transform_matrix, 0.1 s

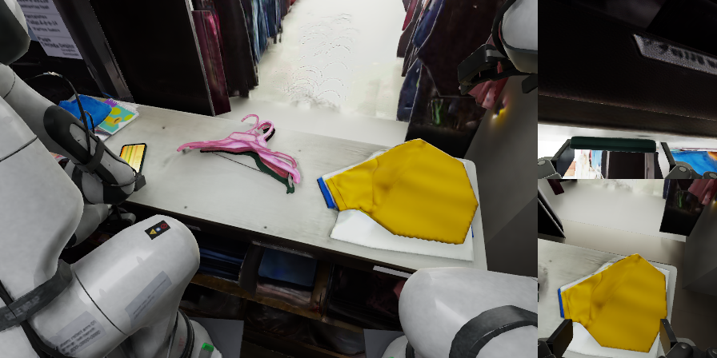R 353 -303 948, 49 -3 -87, -1 -100 3, 90. L 459 524 558, 85 14 -50, -16 99 -1, 89. Camera -111 15 1259, 64 8 -77, 8 -100 -4
right matrix: 0.872 -0.007 0.489 0.353 0.008 -1.000 -0.028 -0.303 0.489 0.029 -0.872 0.948; gripper: 0.090
left matrix: -0.497 -0.165 0.852 0.459 -0.088 0.986 0.140 0.524 -0.863 -0.006 -0.505 0.558; gripper: 0.089

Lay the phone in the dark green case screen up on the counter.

left matrix: -0.501 -0.171 0.849 0.440 -0.087 0.985 0.147 0.520 -0.861 0.000 -0.508 0.579; gripper: 0.090
